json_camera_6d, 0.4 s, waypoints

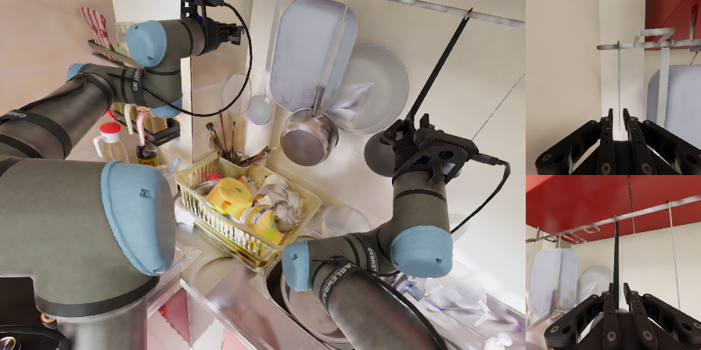R 321 -117 537, 33 -77 55, 94 30 -14, 24. L -72 -401 708, 51 -51 69, 85 42 -32, 23. Camera 772, 15 -77 -62
{"right": {"position": [0.321, -0.117, 0.537], "rotation": [0.055, -0.564, -0.824, 0.942, 0.303, -0.144], "gripper": 0.024}, "left": {"position": [-0.072, -0.401, 0.708], "rotation": [0.133, -0.752, -0.646, 0.848, 0.423, -0.318], "gripper": 0.023}}

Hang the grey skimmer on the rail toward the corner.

{"right": {"position": [0.297, -0.071, 0.474], "rotation": [0.055, -0.563, -0.825, 0.942, 0.302, -0.143], "gripper": 0.024}, "left": {"position": [-0.113, -0.364, 0.643], "rotation": [0.132, -0.746, -0.652, 0.848, 0.425, -0.316], "gripper": 0.022}}
